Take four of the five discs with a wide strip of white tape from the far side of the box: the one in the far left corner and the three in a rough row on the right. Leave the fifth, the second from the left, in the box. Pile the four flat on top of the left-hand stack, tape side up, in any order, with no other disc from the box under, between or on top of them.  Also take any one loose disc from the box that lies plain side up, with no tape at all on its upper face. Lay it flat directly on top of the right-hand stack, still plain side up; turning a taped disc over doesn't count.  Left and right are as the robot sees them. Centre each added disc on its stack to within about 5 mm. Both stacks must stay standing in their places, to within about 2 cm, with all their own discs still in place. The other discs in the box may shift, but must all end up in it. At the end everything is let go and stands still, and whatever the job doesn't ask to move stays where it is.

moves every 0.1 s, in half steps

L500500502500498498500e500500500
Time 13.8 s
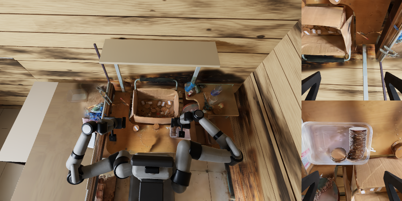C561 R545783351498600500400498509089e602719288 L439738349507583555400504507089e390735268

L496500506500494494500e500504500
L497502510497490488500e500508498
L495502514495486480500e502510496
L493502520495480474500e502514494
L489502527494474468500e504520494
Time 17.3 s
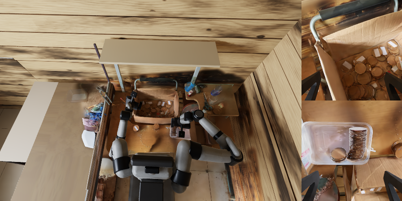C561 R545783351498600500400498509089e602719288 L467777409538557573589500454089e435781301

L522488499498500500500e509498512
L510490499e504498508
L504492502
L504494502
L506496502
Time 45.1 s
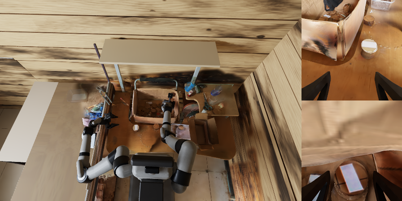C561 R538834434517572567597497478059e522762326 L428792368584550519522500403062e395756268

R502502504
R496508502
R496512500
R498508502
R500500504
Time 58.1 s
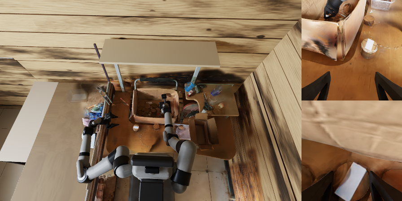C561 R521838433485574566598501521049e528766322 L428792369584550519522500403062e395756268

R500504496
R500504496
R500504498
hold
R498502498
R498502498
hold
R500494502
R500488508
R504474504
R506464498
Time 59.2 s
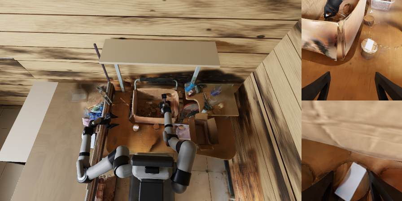C561 R521838432486575565598501520049e528767322 L428792369584550519522500403062e395756268

R507436488502496498500
R513420473500494496500
R510396465502490498500
R508386458502488498500
R475384449504482500500
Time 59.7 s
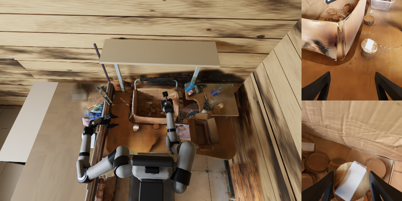C561 R523816425484575564597498526049e534776311 L428792369584550519522500403062e395756268

R445390443506478502500
R421400436506474506500
R419402436506472506500
R413414434504472504500
R404420433504472504500
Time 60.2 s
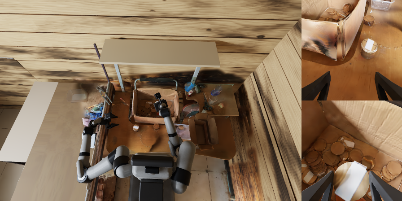C561 R505794409470573561589499546049e541778306 L428792369584550519522500403062e395756268

R400434427506468506500
R404448421506468504500
R407468413502468502500
R407470409502468504500
R415484404502470504500
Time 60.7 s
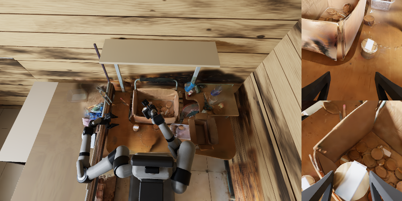C561 R478782386450569551571499570049e543779303 L428792369584550519522500403062e395756268

R419498400502470502500
R433536403500474500500
R441560413502478500500
R459588434502484500500
R468598456500490500500
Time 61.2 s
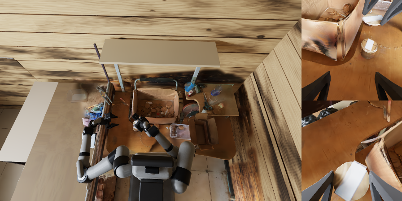C561 R461796364439569540555500583049e546782292 L428792369584550519522500403062e395756268

R487592481
R489572491
R496544500
R500530504e508500496
R502508508e508498504
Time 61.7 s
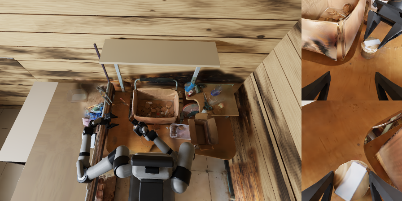C561 R459812361440570539555500584049e546784285 L428792369584550519522500403062e395756268

R502498504
R502488508
R501488510
R500490508
R500488508
R500492506
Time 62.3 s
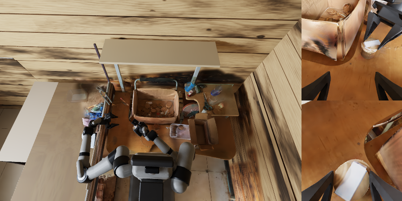C561 R459813361440570539554500584049e547784285 L428792369584550519522500403062e395756268

R500494504
R500496504
R500496502
hold
hold
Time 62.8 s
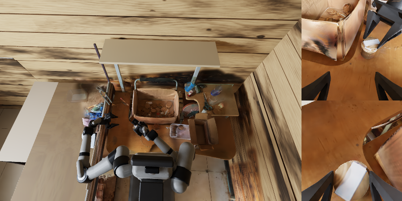C561 R459812362440569539555500584049e547784286 L428792369584550519522500403062e395756268

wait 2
R498500504
R494500508
R494502508
R494504504
R496502500
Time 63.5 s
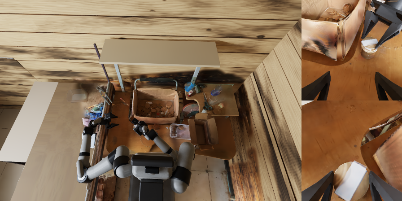C561 R459812363440570540555499584049e546784286 L428792369584550519522500403062e395756268

hold
hold
hold
R498502498500498502514
R500502500500498502512
R500502498500500500507
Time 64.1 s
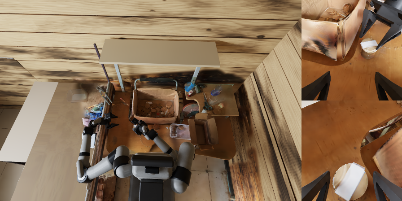C561 R459811364439569540555499584059e546784287 L428792369584550519522500403062e395756268

hold
hold
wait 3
R504486500 L514496505
R506472500 L527492511498500502500
R526444499500496502500 L557480521498500506500
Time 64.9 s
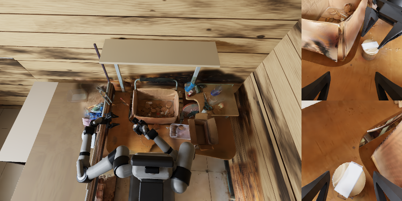C561 R460810364440569540555499583059e546784287 L429792369584551520523500403062e395756269

R544426498502492502500 L582470528499502510500
R580430498504484504500 L602460537499502512500
R610446498504478504500 L610460542499502514500
R628464495504476502500 L619458546499502514500
R624470488502472504500 L615454550501500516500
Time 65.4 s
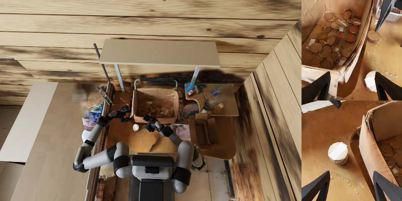C561 R482793362429564530540501592059e572771287 L458786378578560517523497403062e392747285

R630480489502472504500 L609454558501496518500e518472607
R644484503506476500500 L610454568505494518500
R638494493502476500500e592356465 L618460578505488516500
R625500482496474504500e569354474 L616476582503484516500
R630506491496480500500 L605504585501476516500
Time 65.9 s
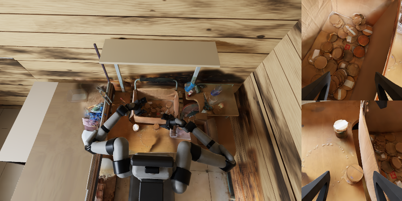C561 R515787363421559516518498598059e600737283 L484785394564574522534499406062e404748311

R626502502500484498500 L597524585499470516500
R596504495498488500500 L568564573493466516500
R580506502 L549590558489468513500
R550502501 L530606544487470511500
R532500502 L526610535484472507500
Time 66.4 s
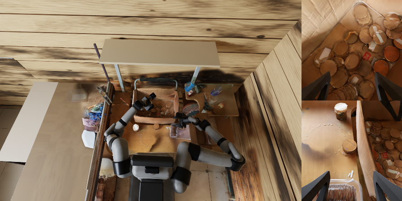C561 R535788364420559511512499599059e603720282 L494805410545584532560498420062e428757325

R514498499 L523606515486482503500
R504500500 L520594501488490499500
L512578499494494498500
L506572500494494498500
L508554500
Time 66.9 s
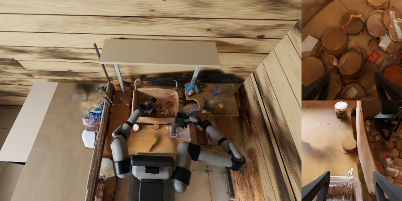C561 R536788364420559511512499599059e603719282 L496828410541587527567491426062e439763325

L506542500
L508526502
L506518502
L504506504
L504500504
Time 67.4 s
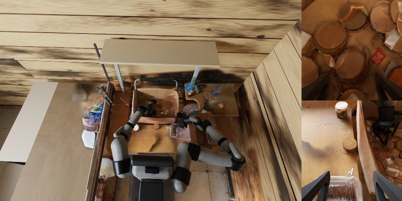C561 R536788364420559510512499599059e603719282 L496834410542587527567491426062e441764325

L504498504
L504498504
L504498504
L504498502
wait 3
L502500504
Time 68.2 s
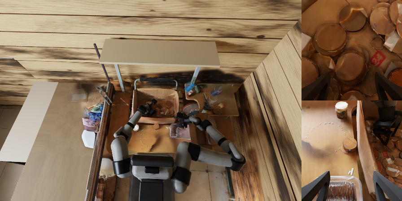C561 R536788364420559510512499599059e603719282 L497834410542587527567491426062e442764325

L506502506
L508504508
L510502507
L508500508
L504498508
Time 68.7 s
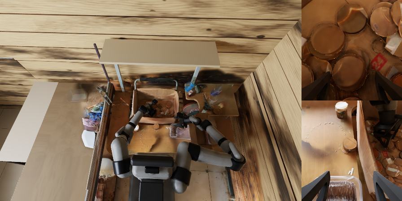C561 R536788364420559510512499599059e603719282 L498836411542587527567490427062e444764326

L500502504
L496506500
L498506500
L498508500
L498506500
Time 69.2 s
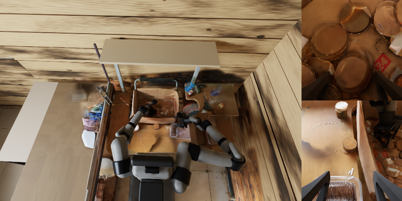C561 R536788364420559510512499599059e603719282 L498838411542587528567491426062e444764326

hold
hold
hold
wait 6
L500500500500500500482
L500500500500500500482
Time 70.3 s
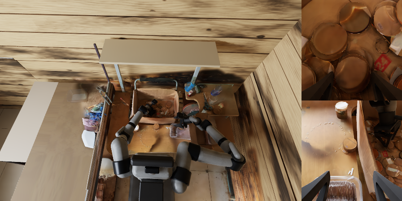C561 R536788364420559510512499599059e603719282 L498838411542587528567491426053e445764326

L500500500500500500491
hold
hold
hold
L500500500500500500506
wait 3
L492488496
L484476493500500502500
L484438491500500504500
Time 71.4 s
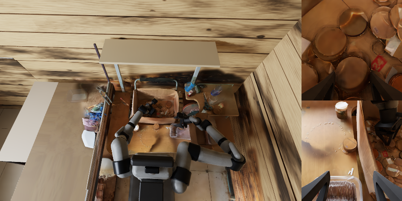C561 R536788364420559510512499599059e603719282 L497834411542586528567491426048e442764325

L477416489502500508500
L492384492508506508500
L500370492511508509500
L499372474508516508500
L500376460506522508500
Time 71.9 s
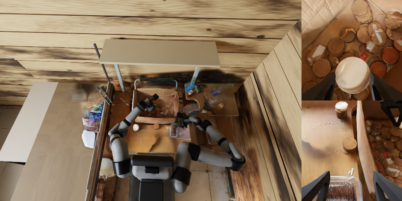C561 R536788364420559510512499599059e603719282 L498803407541586530561499421048e432758326

L505392434504530506500
L516402415502534502500
L526430387498534500500
L525454373498532502500
L525490361498524500500
